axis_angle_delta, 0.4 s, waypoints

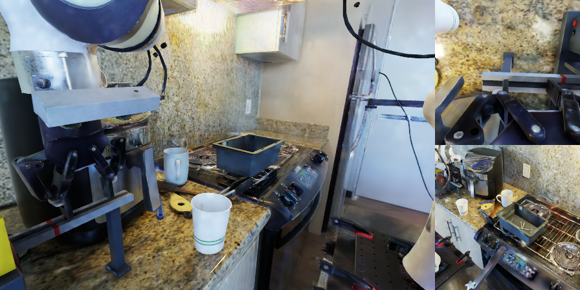R 539 393 137, 1 -7 -100, 0 100 -7, 56. Camera 205 535 319, 53 -81 -25, -83 -55 3

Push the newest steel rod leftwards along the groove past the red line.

position: -0.2 1.9 -0.4; rotation: -0.42 0.90 0.14 0.8; gripper: 5.5
